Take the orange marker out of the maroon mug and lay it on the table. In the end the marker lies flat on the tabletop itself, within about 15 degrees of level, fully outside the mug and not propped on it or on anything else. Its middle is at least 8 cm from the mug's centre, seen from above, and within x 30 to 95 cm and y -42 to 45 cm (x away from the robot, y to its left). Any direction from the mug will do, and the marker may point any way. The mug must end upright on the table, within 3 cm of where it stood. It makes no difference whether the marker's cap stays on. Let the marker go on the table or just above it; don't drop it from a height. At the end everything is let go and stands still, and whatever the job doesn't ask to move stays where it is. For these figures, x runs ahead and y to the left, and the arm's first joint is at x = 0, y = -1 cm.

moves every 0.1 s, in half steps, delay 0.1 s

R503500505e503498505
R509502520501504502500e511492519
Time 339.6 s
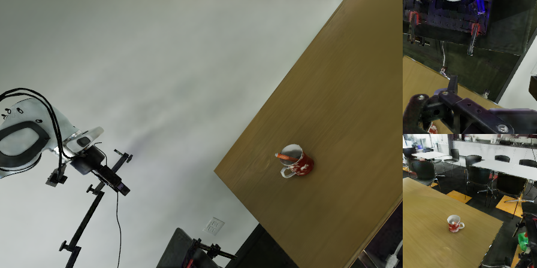C526 R366550337485596477415500553088e329462245

R522506543502510504500e525484539
R539510570504518505500e543476568
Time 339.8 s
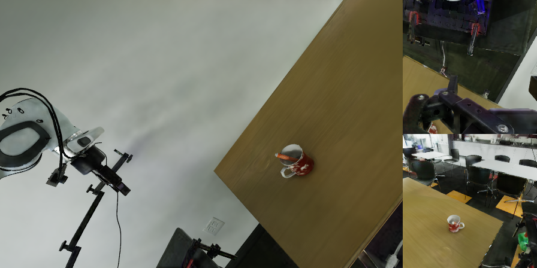C526 R367551338485596477415500553088e330461246

R559516598505528506500e563470598
R577526623504536509500e583468627
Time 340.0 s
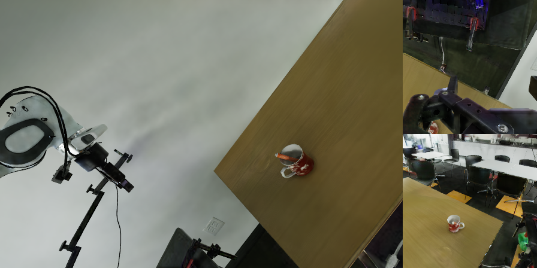C526 R369552341485597479417499556088e332460249

R596542641503542512500e604472652
R614562655502548514500e622484673
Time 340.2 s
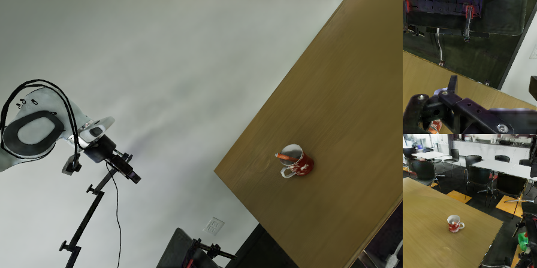C526 R374554349483597482422497563088e336458256

R633586659502554514500e639502685
R651610659500558513500e650524690
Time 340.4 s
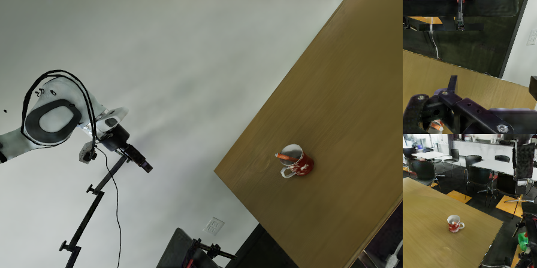C526 R383558359479597486430495571088e344457266

R665636651499560512500e658548689
R672658638495562509500e660574684
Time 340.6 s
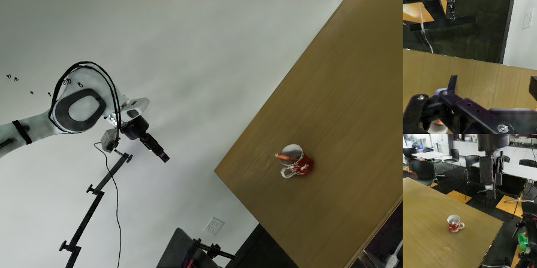C526 R394566369475596491441492580088e354458278

R676680623494564507500e660598673
R624632590496546506500e616580622
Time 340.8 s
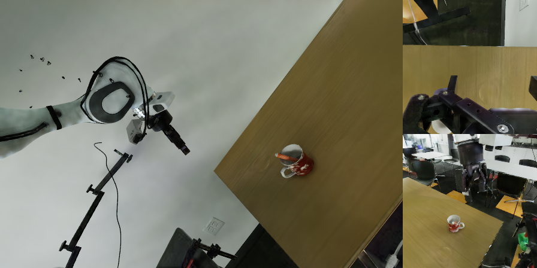C526 R407578377473596494454493588088e364462290

R624642572495546504500e611594607
R630652561496550502500e606606596
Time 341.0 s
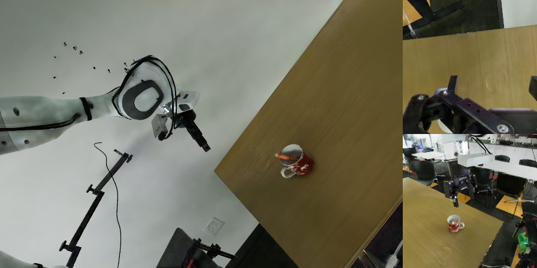C526 R417591382471596496465494593088e374468300

R642672549496554500500e609624593
R644692530495554498500e608638586
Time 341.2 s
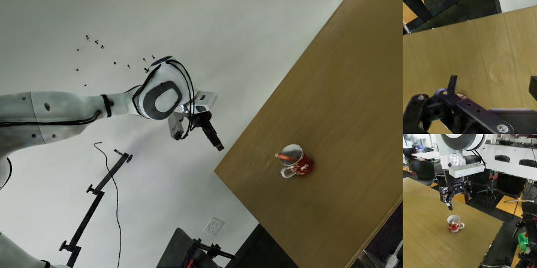C526 R426601385471596498476495597088e381475306

R633696515493550499500e601644574
R615682506494544496500e588638561
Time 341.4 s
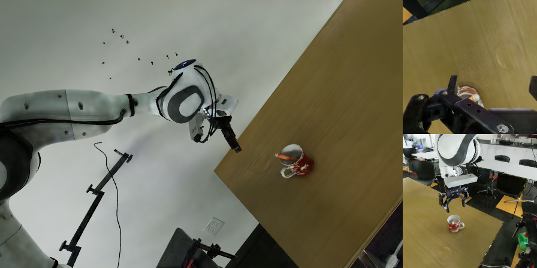C526 R436615385472596500489497599088e388483312

R593654505495538498500e568622546
R571618507497530497500e548600533
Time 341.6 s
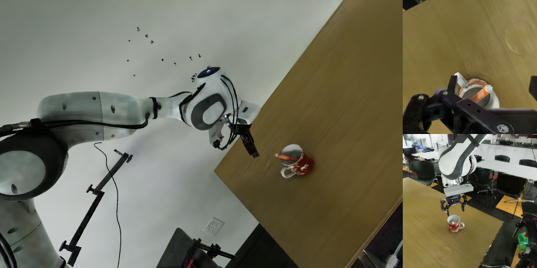C526 R444630384473596501499499600088e395493316

R551574510499522498500e531570523
R534536515499514498500e515542513
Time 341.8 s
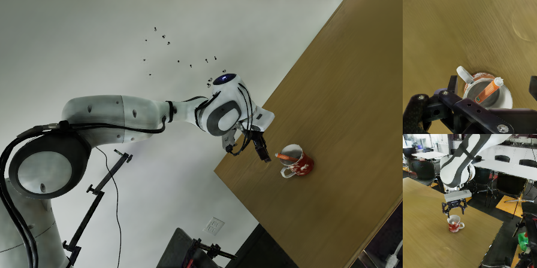C526 R448639382473596501505501600088e399500318

R521510517502510499500
R515498517502506499500
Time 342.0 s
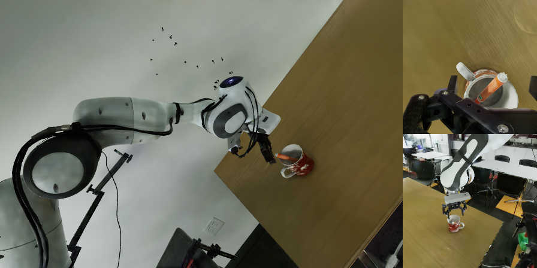C526 R450643383474596501508501600088e400503319

R510496513
R507498510
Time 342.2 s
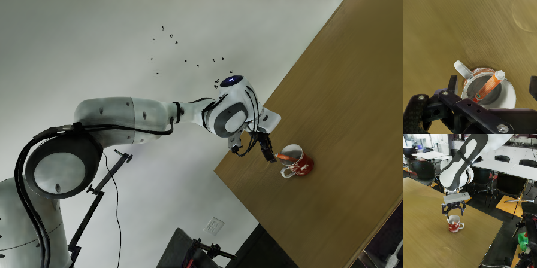C526 R451643383474597502508501600088e400503319

R504498509
R503500507
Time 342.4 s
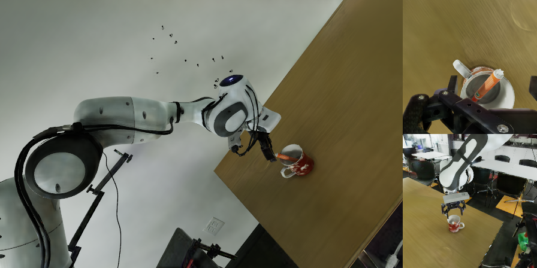C526 R451642384474597502509500600088e400503319

R503502505
hold
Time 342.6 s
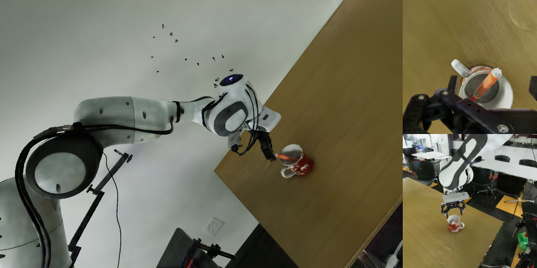C526 R452642384475597503510500600088e400503319

hold
hold
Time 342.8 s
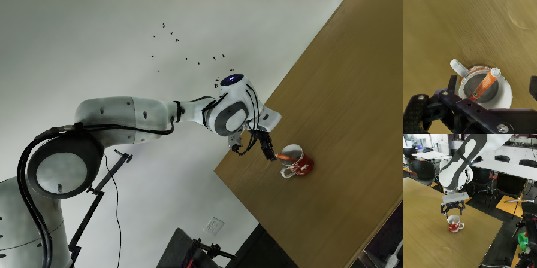C526 R452642385474597503510500599088e400504320

hold
R499496498
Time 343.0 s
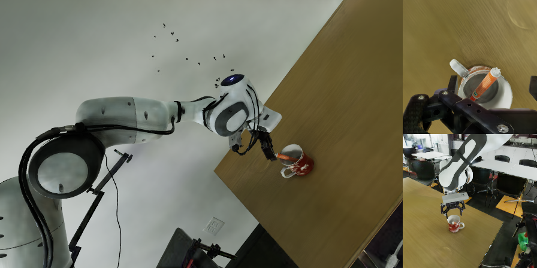C526 R452643385474597503510500599088e400504320

R499496498
R497496497
R497498497
hold
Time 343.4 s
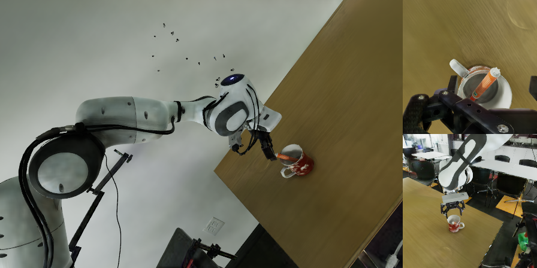C526 R452643385474597503510500599088e400504320

hold
hold
R501506502500518500460
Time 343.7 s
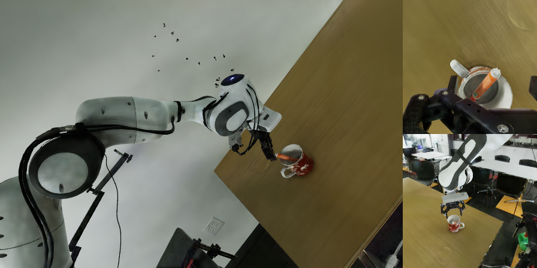C526 R452643385474597503510500599088e400504320

R501514506500534500460
R502528510499546498464
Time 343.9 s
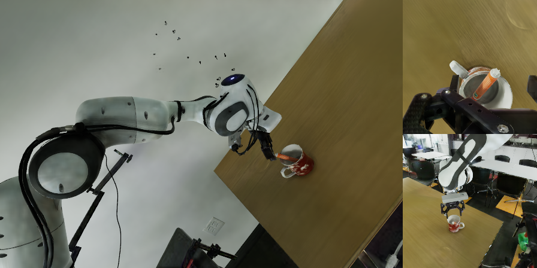C526 R451643385473596504515500599080e400504320

R503540512498550496474
R503538507500538496484
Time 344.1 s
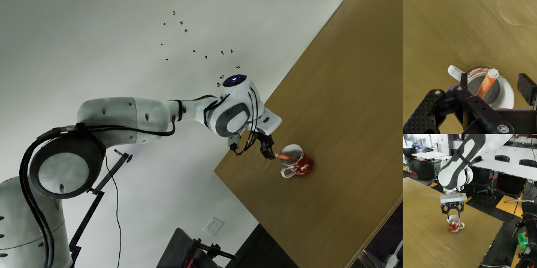C526 R452643386473596507526501596060e401505320

R503540505499528494493
R503536503499520494500
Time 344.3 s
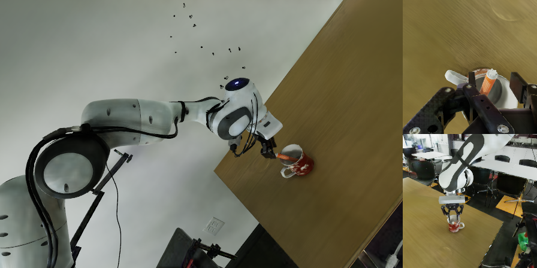C526 R452647387473596509537501593049e401507321

R503532503499518494500
R503530503499516494500
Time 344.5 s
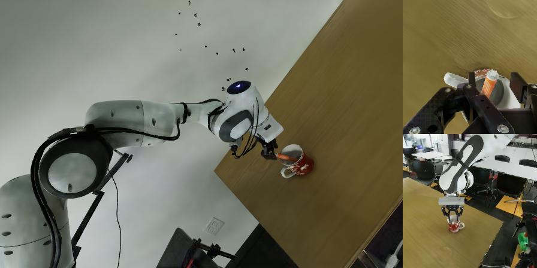C526 R451648387474596510540502591049e401507321

R503526503499512494500
R505526502501508493500
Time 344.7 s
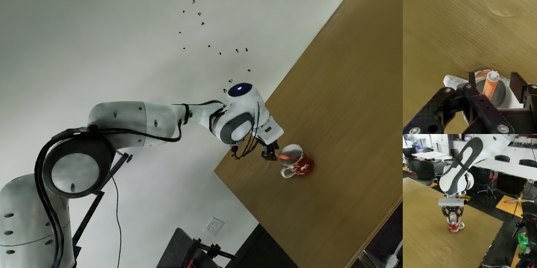C526 R451650387474596511544502590049e401508321

R505526502501506493500
R505526502502504495500
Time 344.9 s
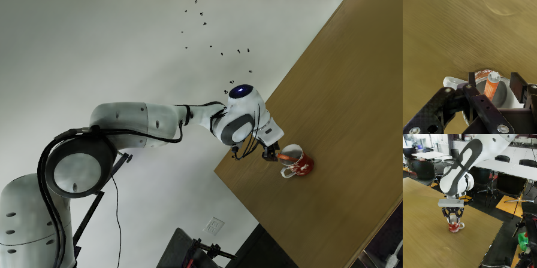C526 R451651387474596511545502589049e401509322

R505520502500504496500
R506516504500502496500
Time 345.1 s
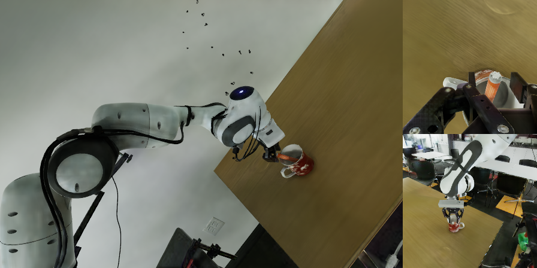C526 R451652387474596511546502589049e402510322

R507510506501502493500
R510508507501502493500
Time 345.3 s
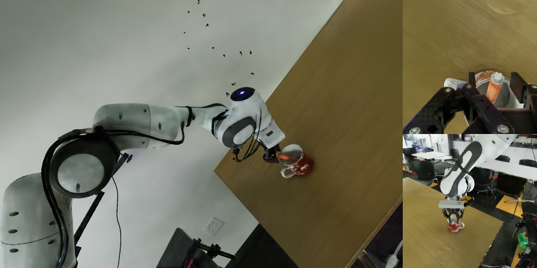C526 R451653387474596511546502589049e402510322

R508508507501502493500
R507508506
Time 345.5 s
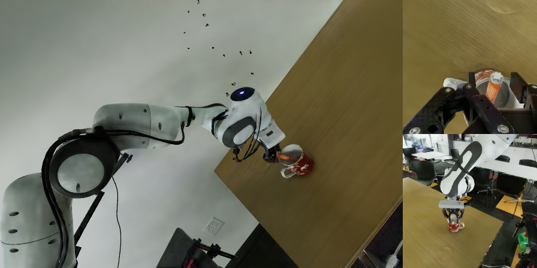C526 R451653387475596511547502588049e402510322

R504508505
R503508501
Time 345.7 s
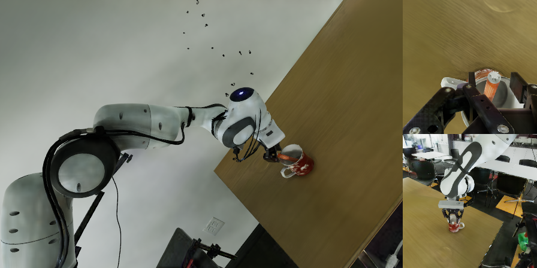C526 R452653387476596512547501588049e401510322

R501504497
hold
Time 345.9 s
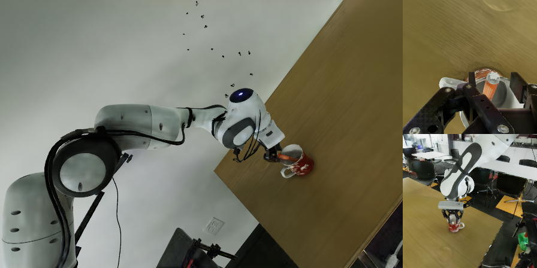C526 R452654388477597512547500588049e401511323

hold
hold
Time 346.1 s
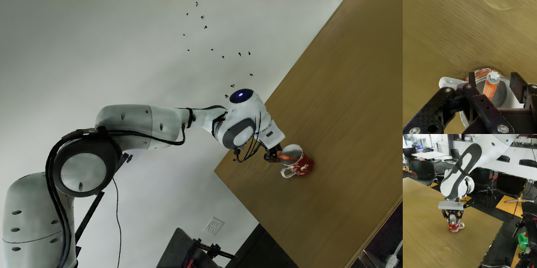C526 R452654388478597512547500588049e401511323

hold
hold
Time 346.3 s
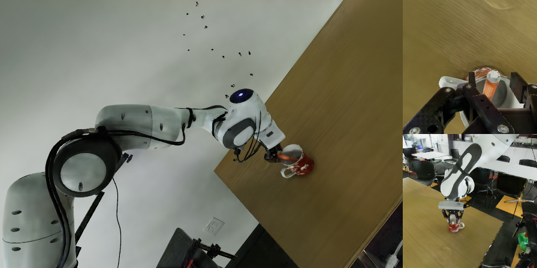C526 R452654387478597512547500588049e401511323

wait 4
R497498499501500502460
R497498499501500502460
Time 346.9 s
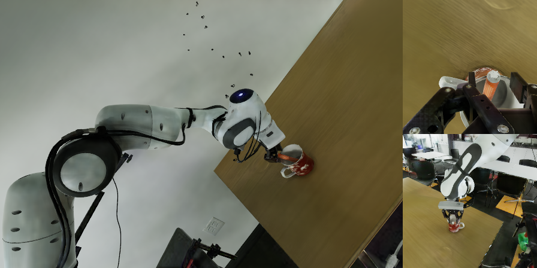C526 R452654387478597512547500588047e401511323

R497498499501500502460
R497498499501498502465
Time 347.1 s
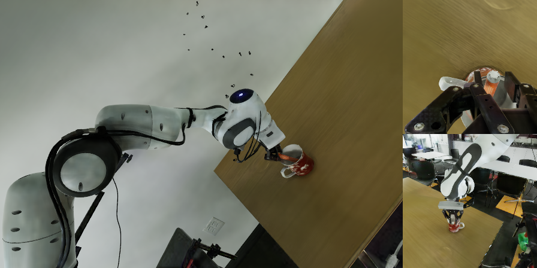C526 R452654387477597512548500588026e401511323

R497498499500498500475
R497498499500498500484
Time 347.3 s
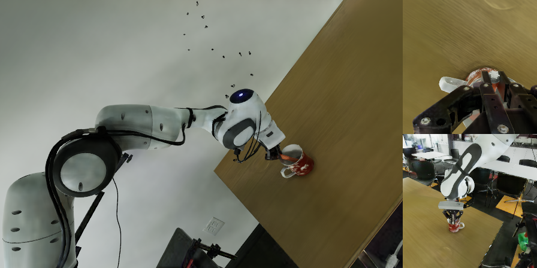C526 R452654387477597512548500588016e401511323

R497498499500498500485
R497498499500498500485
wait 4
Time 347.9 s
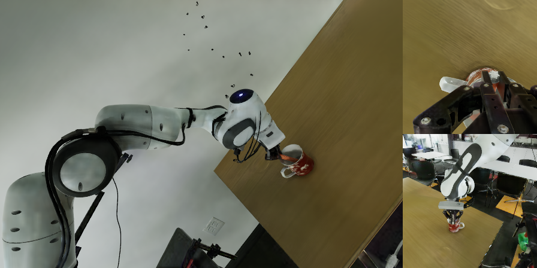C526 R452654387477597512547500588015e401511323

R495482503
R492466506
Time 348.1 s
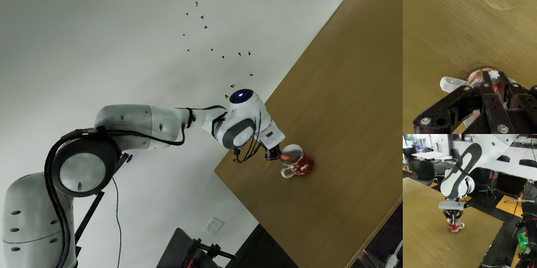C526 R452654387477597512547500588015e401510323

R475428514496500491490
R463396520490500483490
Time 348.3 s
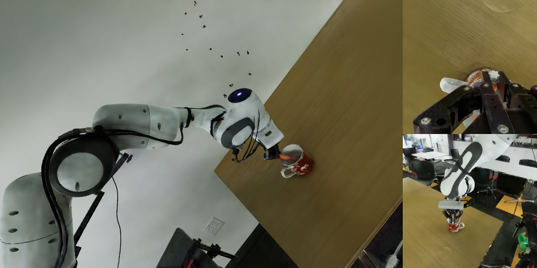C526 R451652388477597512547500588015e400509322

R444374526483502473490
R431366528480502465490
